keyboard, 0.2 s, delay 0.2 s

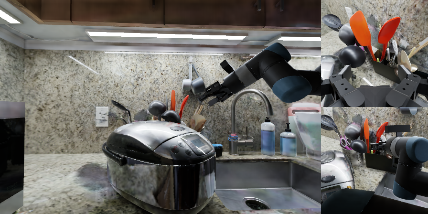R 187 -28 648, -67 52 53, 68 15 72, 85. Camera 253, 0 -1 100, 100 0 0

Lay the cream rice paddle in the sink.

> d13 f13 w11 i5 q2
